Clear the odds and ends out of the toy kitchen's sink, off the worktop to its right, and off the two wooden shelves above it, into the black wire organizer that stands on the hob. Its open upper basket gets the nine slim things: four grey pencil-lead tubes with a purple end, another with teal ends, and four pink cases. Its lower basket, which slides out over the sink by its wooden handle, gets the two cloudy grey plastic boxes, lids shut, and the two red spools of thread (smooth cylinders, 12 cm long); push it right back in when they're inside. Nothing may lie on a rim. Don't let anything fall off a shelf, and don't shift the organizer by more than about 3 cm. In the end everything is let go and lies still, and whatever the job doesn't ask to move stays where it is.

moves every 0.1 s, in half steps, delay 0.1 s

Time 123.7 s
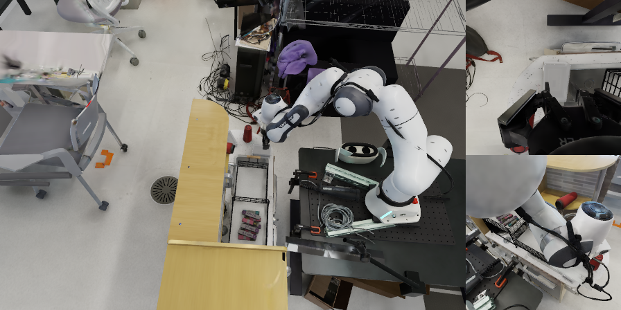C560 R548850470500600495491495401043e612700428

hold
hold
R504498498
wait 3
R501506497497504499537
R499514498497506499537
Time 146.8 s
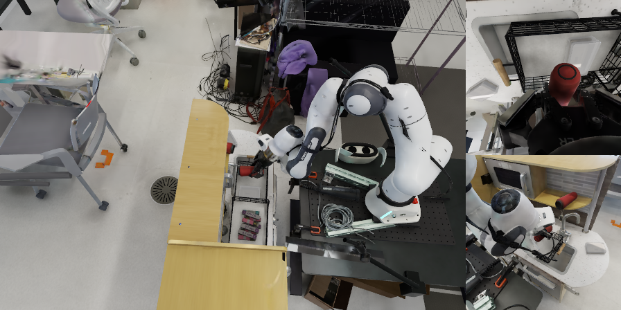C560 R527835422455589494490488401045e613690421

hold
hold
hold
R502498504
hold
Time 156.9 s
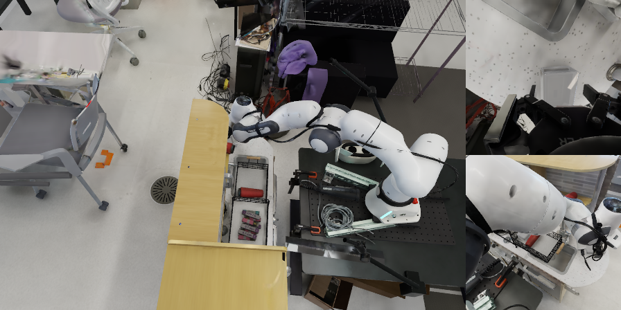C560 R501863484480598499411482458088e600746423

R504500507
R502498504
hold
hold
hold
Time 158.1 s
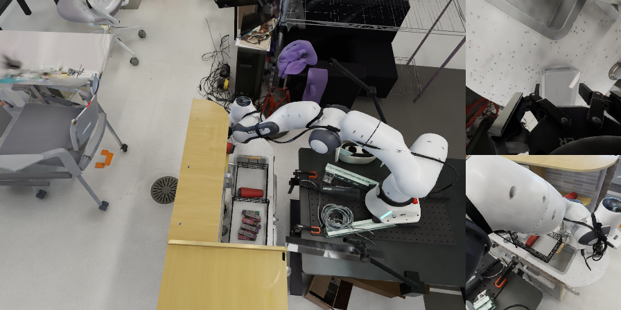C560 R501864485481598501410483459071e600747423

R502500499500500500460
R502500499500500500460
R502500499500500500460
R502500499500500500460
hold
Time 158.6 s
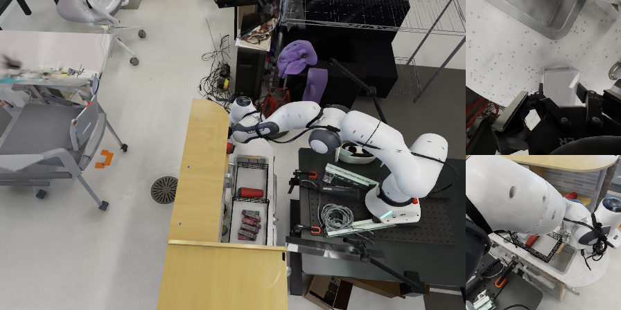C560 R501863485481598501410483459063e600746423

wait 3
R504480500
R506462499
R519428485
R529398470
R544378451498482501490
R558368432497464499490
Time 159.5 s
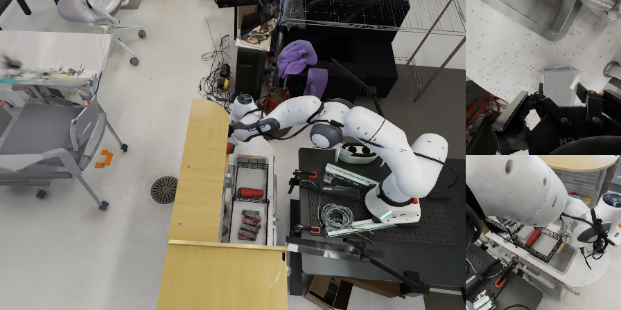C560 R503857484481598502410483459063e600735423

R568372415497448499490
R573380403496440502490
R577394394495434503490
R577404390497432504490
R575416386497432504490
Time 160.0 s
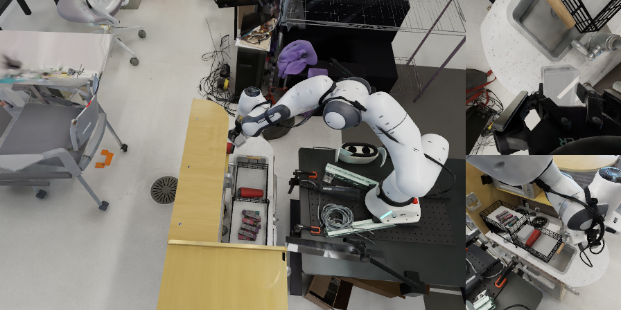C560 R512839473483599496423485438063e604709423

R568422383498432505490
R561434378499432507490
R554442377499432507490
R546458375501432506490
R538470377502432508490
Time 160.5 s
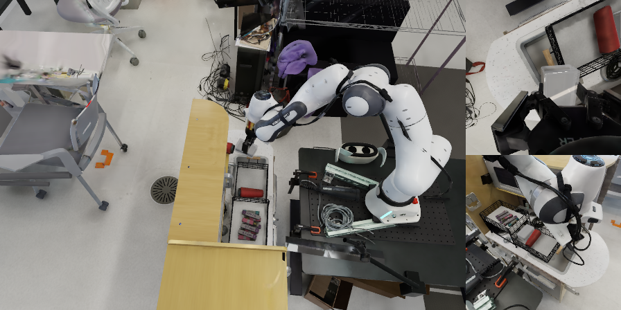C560 R525829449488598487457483411063e613689420

R525486379502440508490
R516500384500448509490
R505512404500464509490
R496520425500478509490
R485522456503488510490
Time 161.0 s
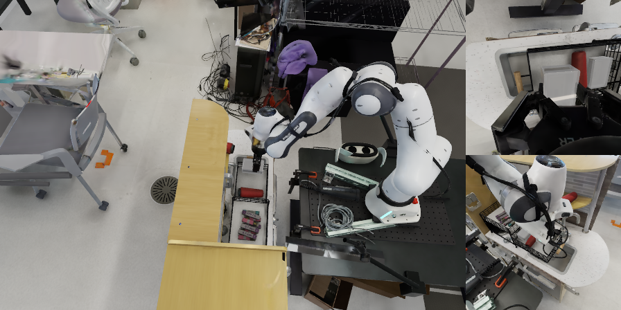C560 R533831426493598483485482403063e615684416

R477522478503492510490
R472514495503494510490
R470508507502496508490
R470502512502496508490
R468498513502496508490
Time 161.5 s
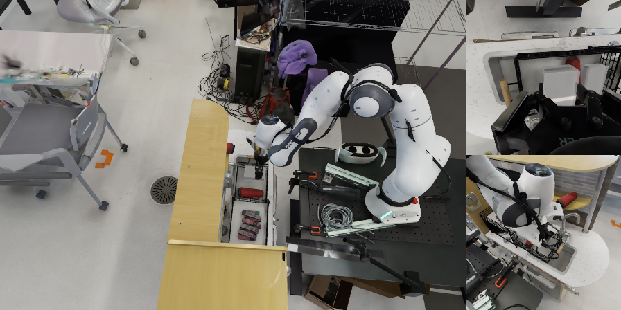C560 R535835420493598482488482402063e614685415

R466496512502496508490
R465496510502496508490
R469496510501496506490
R475498504500496504490
R484502500
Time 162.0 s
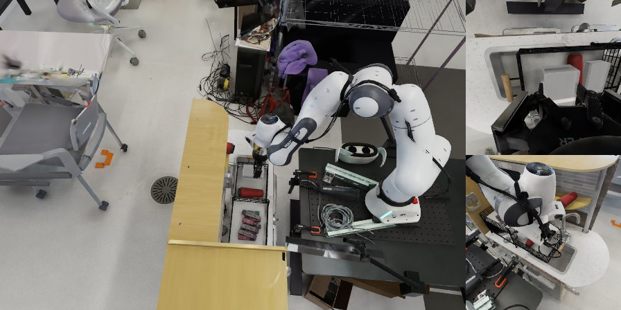C560 R532835422491598483490482402063e613685415

R492502498
R497502495
hold
hold
R502496499
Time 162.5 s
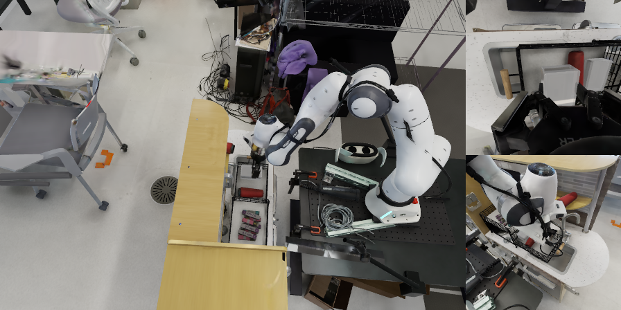C560 R531835422490598483491482402063e613686416

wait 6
R503512501
R503526501
R504546498
R504564498
R503576501
R500580504
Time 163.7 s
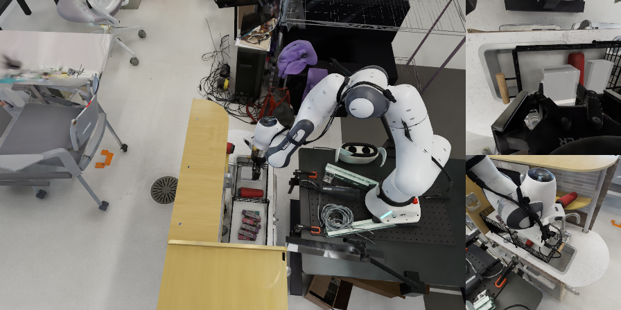C560 R531839420490598482491481402063e611689417

R497576504
R495570503
R493558499
R492546498
R492532502
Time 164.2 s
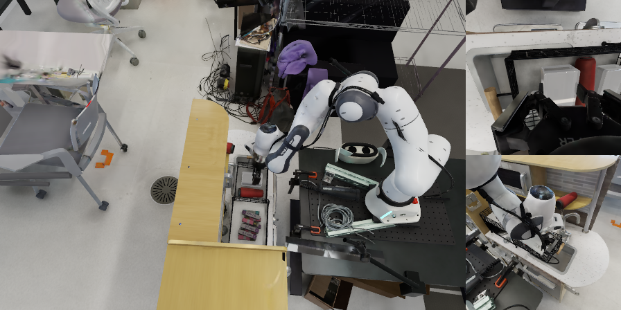C560 R532850419489598481490480403063e608696419

R494522506506498499490
R496516509506498499490
R498514508
R499512507
R499512507
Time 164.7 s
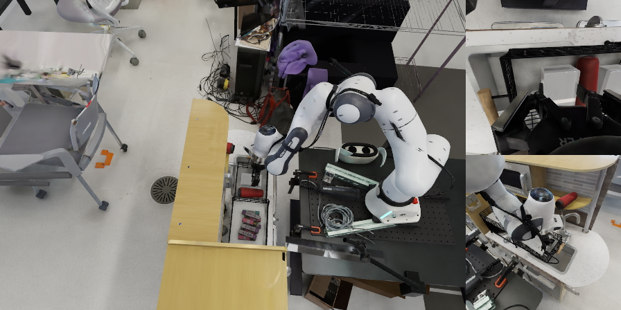C560 R531852419489598482491481402063e606698419

R500512504
R499510503
R498506501
hold
hold
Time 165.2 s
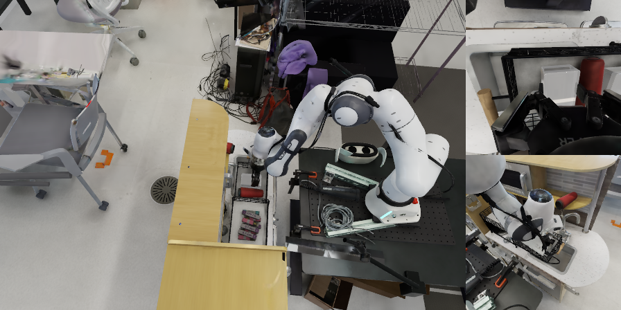C560 R531854420490598483492483402063e605699418

hold
hold
hold
hold
hold
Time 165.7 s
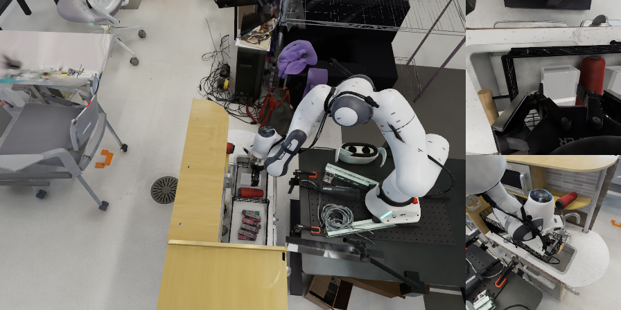C560 R531854420490598484491483402063e605700418

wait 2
R502498499500500500514
R502496499500500500506
R500492496495500498506
R496488493492500498500
R492482486484500495500
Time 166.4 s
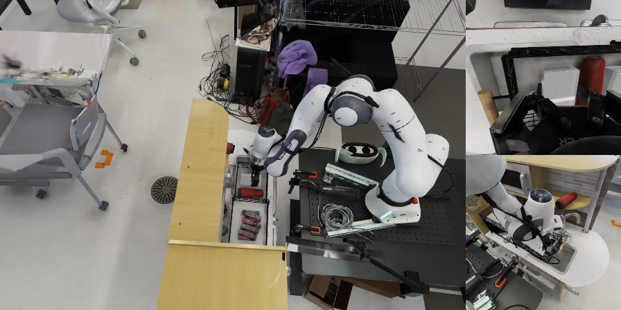C560 R531854420490598484491483402069e605700418

R490478478477498495500
R491480471473498496500
R492484468474498498500
R493492463478498501500
R495498457480496502500
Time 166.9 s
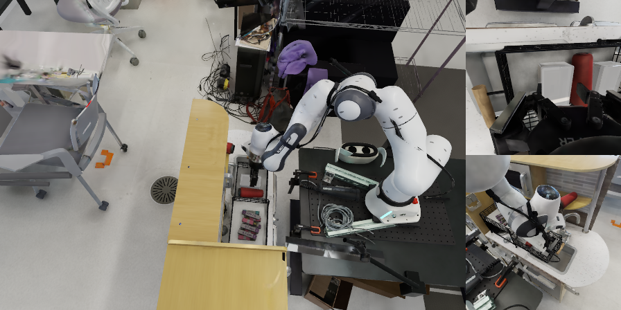C560 R530850417492596475489474404069e608699422

R496500463485496501500
R496500472488496500500
R498500480490496499500
R499498485491496500500
R499498485491498500500
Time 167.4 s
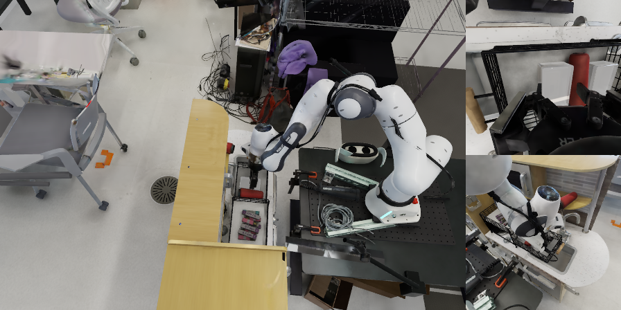C560 R529850414491596472490471405069e608700423

R499498485491498500500
R499500489493496499500
R499500494496498500500
hold
hold
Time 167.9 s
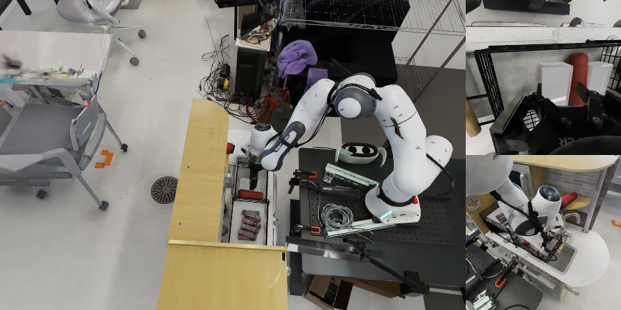C560 R529850413492595468491468406069e609701424

hold
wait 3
R501482506
R501466511
R497436520506504506500
R496408530511508512500
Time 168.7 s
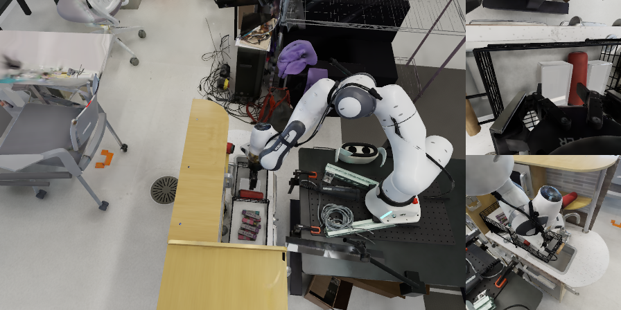C560 R528850413491594468491467406069e609701424

R491376537522514520500
R486356542530520527500
R486340542535524531500
R485332540536528533500
R484330538539530534500
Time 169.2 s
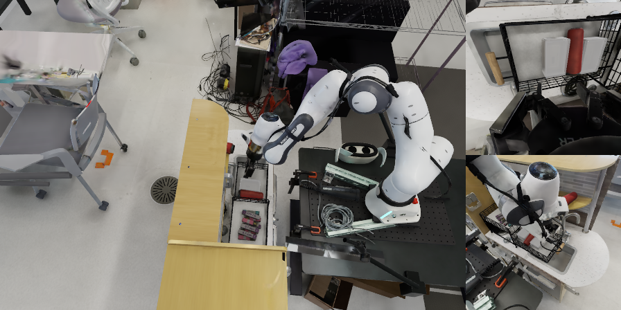C560 R520829421474595481487477404069e615687419

R484330538539530534500
R491340534536530533500
R496348530533528532500
R504368523529524528500
R508388519523522526500
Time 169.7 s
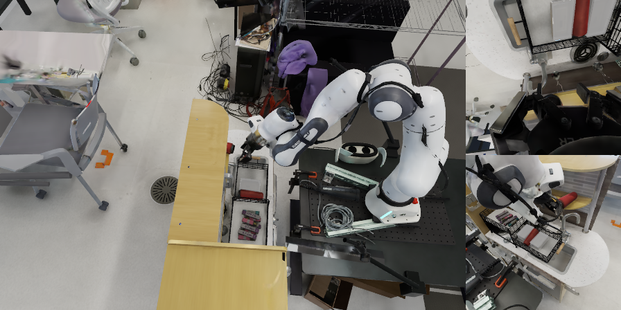C560 R514805428455589504477492403069e620673405

R500424513515518519500
R495456512510514515500
R496476509506510511500
R499486507505508509500
R501488506504506507500
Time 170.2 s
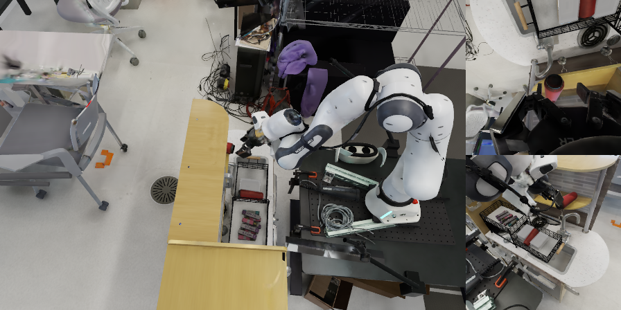C560 R512793431448584516469500405069e621668393

R502490504504506507500
R503490501501504506500
R502490499501504506500
R503492501500504504500
R502494499
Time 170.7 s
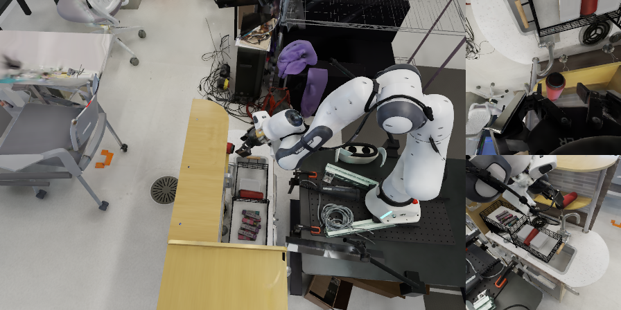C560 R512792432447583518467500405069e621668392

R502494499
R502496499
R502496499
R503496501
R503496501
R502496499
R502496499
hold
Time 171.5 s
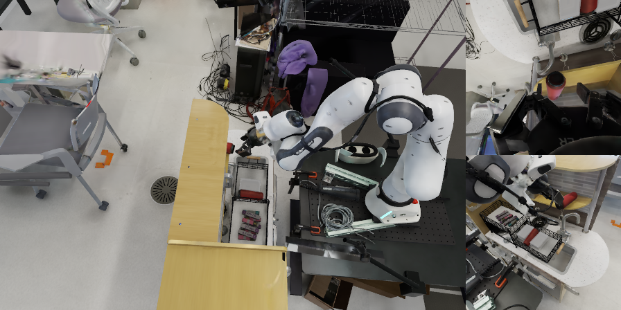C560 R512791432446582519466500406069e621668392

hold
hold
hold
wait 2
R487512505500498500506
R472520511500498500506
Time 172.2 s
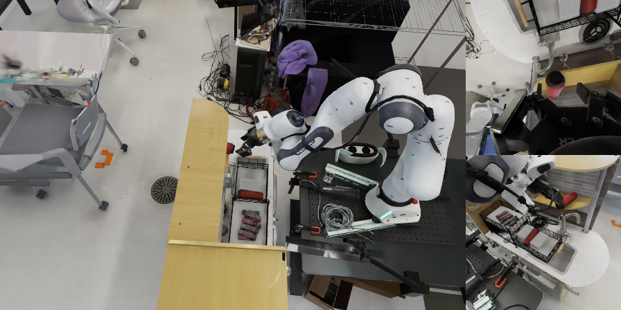C560 R512791431446582519467500406070e621668392

R443538522
R417554532500496500500
R403566535
R399570537
R411562528
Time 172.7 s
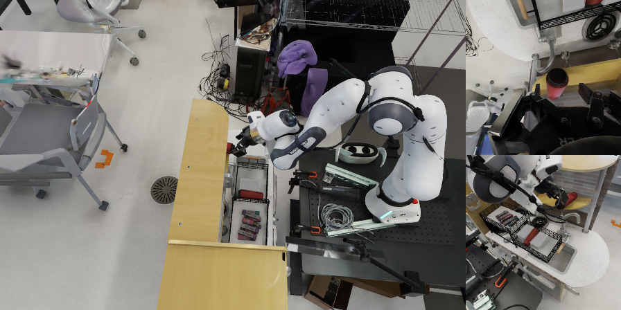C560 R506794434446582519468501405075e617671394

R423552522
R444538515
R460526510
R473520505
R479516503
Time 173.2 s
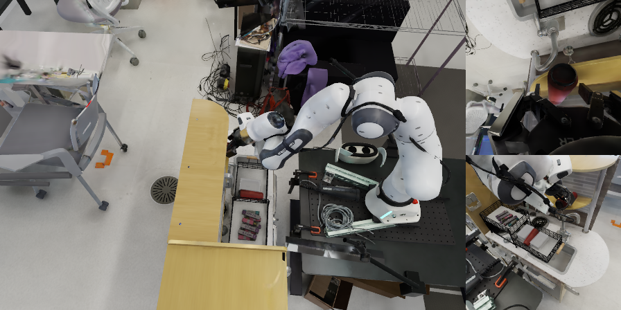C560 R497800437446582519469501405075e609680397

R483516502
R485516501
R485516501
R489512501
R494508501
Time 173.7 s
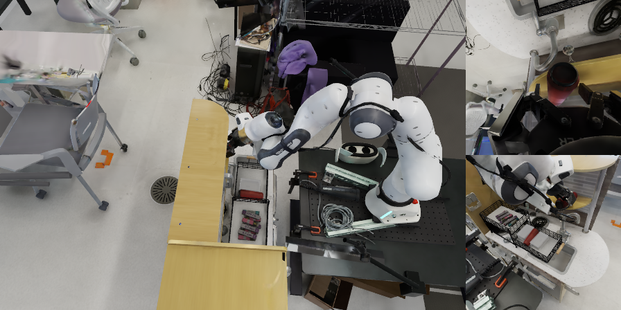C560 R495802438446582518468500405075e608681397

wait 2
R502496499
R502496499
R504496498
R504498498
R504498498
R504498498
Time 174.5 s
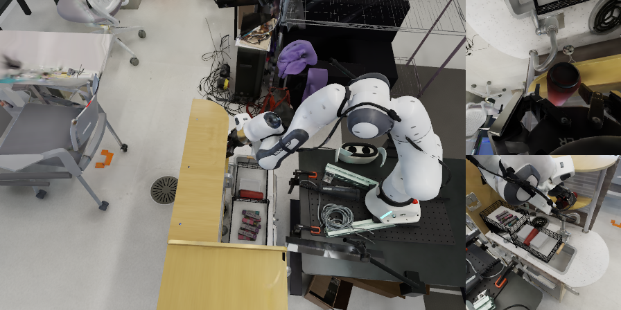C560 R494803438445582518469500405075e607682398

R504498498
R504498498
R504498498500500500460
R504498498500500500460
R504498498500500500460
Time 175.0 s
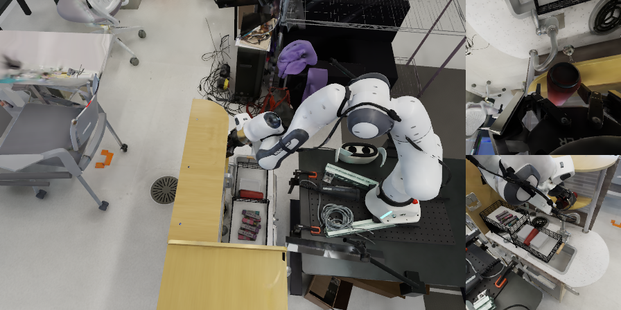C560 R494803438445582518469500405072e607682398

R504498498500500500460
R504498498500502500460
R504498498500502500460
R504498498500502500460
R504498498500502500460
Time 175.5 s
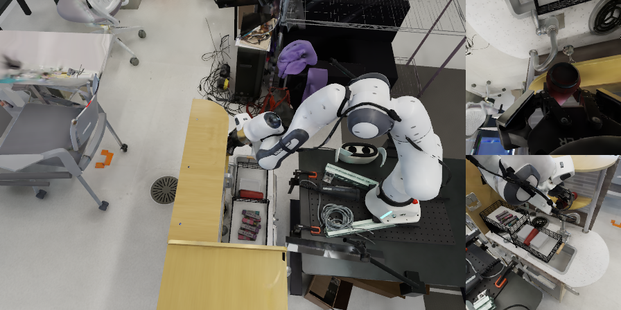C560 R494803438446582518469500405048e607682398

hold
hold
R499498503
R500498504
R509480504
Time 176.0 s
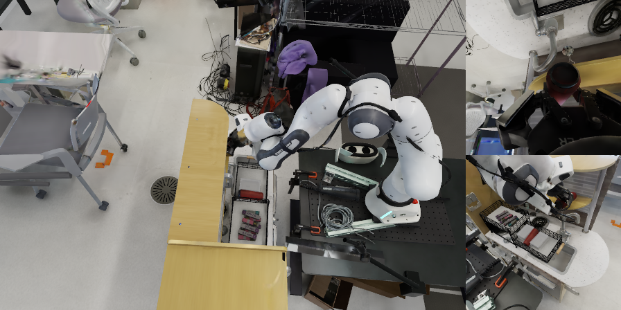C560 R494803437446582518469500405048e607681398

R519464501
R559448495499498498490
R594440489
R637452480496490493490
R667466473497482490490
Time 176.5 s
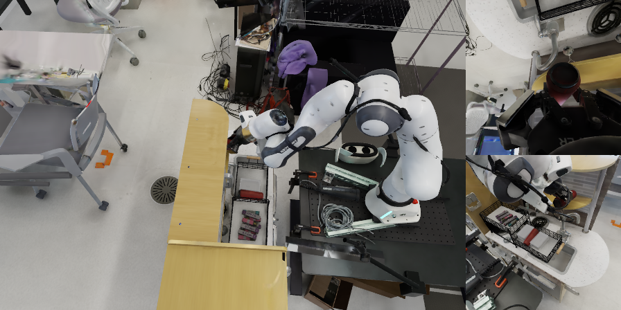C560 R501797437446582518468500405048e613676397

R664504470499476489490
R651536472500474488490
R611584474501474490490
R573622471500472491490
R531642474499474494490
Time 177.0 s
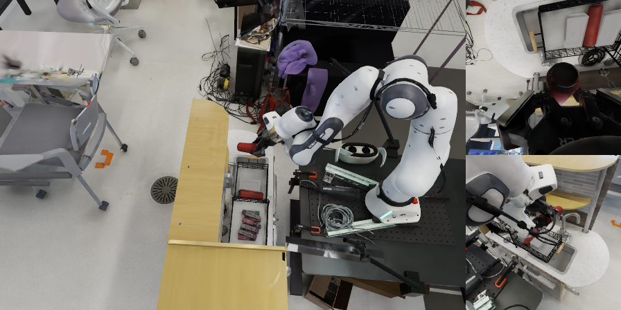C560 R527801433452587511477500403048e627667402

R500652479498476496490
R482640492498482501490
R469624501500488504490
R463596507501492506490
R460574506502494508490
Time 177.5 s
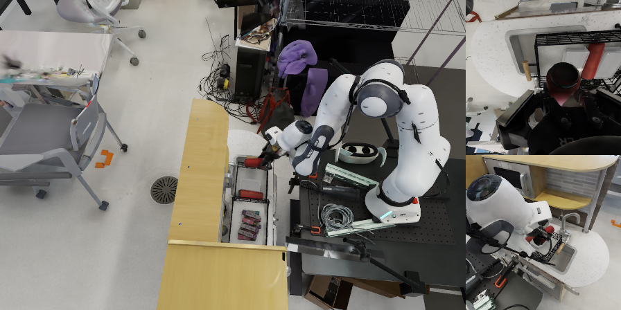C560 R536825429458591504488499401048e618679412

R463544507502494508490
R465524507502494508490
R468510508504496507490
R473504508504496507490
R474502507504496507490
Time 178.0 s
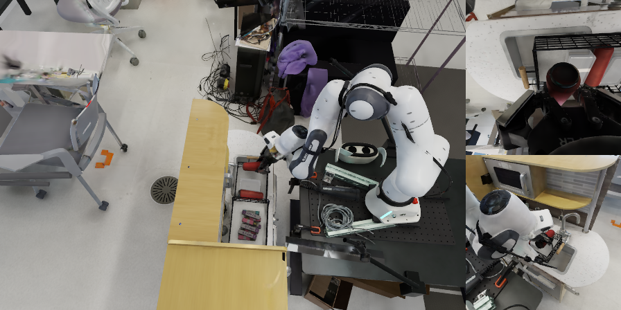C560 R535834429458591504489499401048e612686415

R475504504502496508490
R480506504501496506490
R486508503
R493506504
R497502504
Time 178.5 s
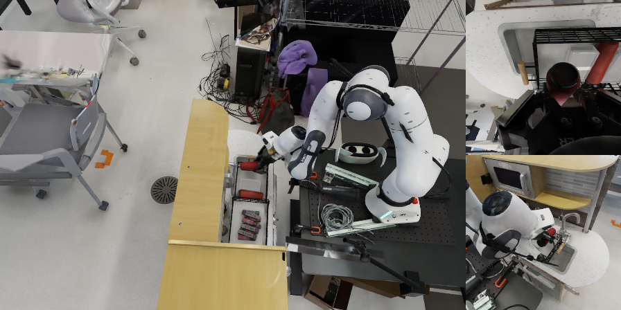C560 R531834429455589504490500400048e611688415

hold
R503496501
R503496501
R504496498
R503496496
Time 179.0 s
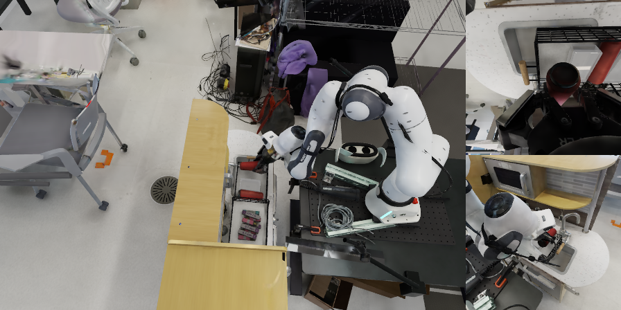C560 R531835430455589504491500400048e611689416

R502496495
R502496495
R502496495
R503496496
R504496498
R504498498
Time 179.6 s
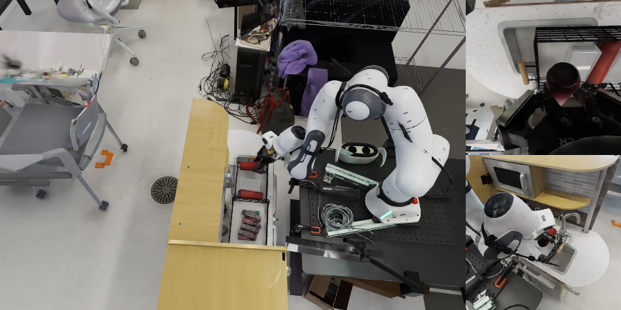C560 R531834430454589504491500400048e611689416

R504498500
R504514500504500498490
R505530502506500499490
R504546503511500499490
R501562506512502498490
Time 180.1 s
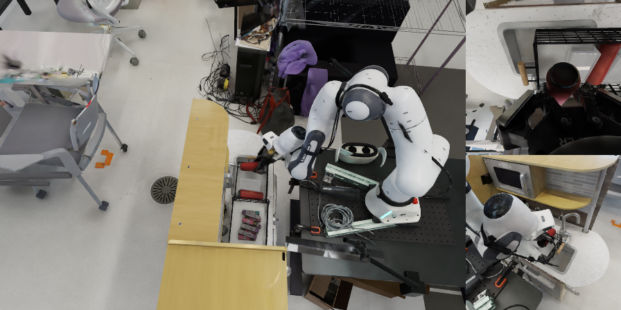C560 R532835429455589504491500400048e611689416

R498566505511502499490
R492564507507502501490
R486558512505502502490
R487556518505502502490
R487554518507502501490
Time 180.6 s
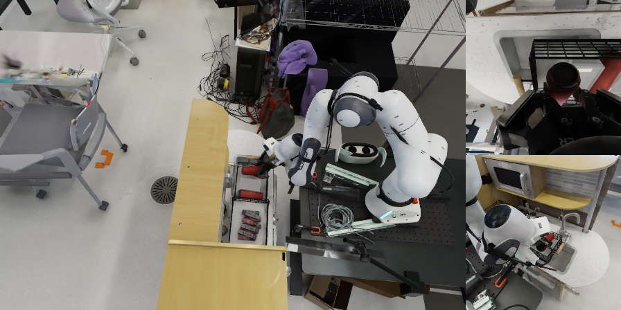C560 R533843428455589506491502400048e605695415

R486552517505502502490
R487542514
R486532512
R489522513
R489516513
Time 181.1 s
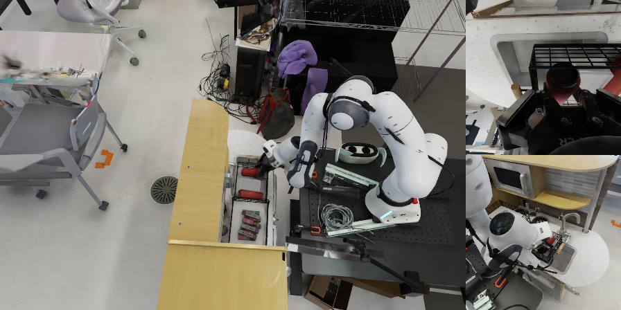C560 R533849429455589506491502400048e603700416

R491514512
R491514512
R491514509
R493512504
R496508502
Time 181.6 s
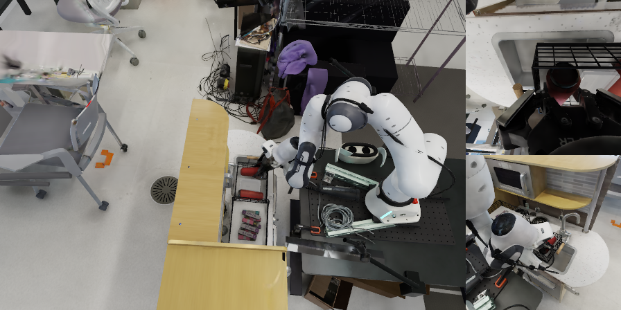C560 R532850430455589508491504401048e602702415

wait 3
R502496499
R502496499
R502496499
R502496499
R502496499
R502496499
R502496499
R502496499499500498514
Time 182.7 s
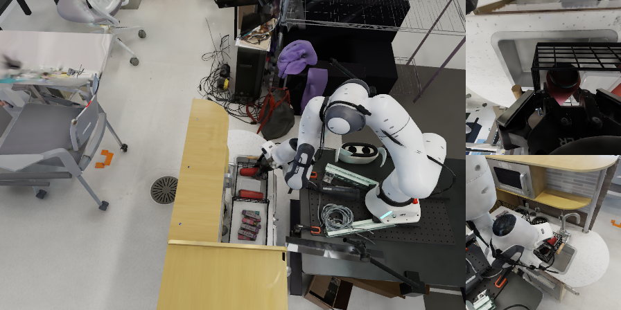C560 R532851430455589509490505401048e601703415

R502496499499500498506
R508484498499500498506
R514474497
R524460494
R532450492
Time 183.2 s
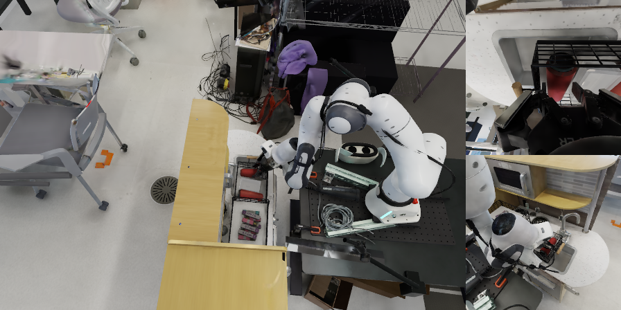C560 R532849431454589509490505401054e601702414

R533442498498500492500
R531436503497500486500
R523426526494500476500
R517414548491502471500
R510410586490502465500
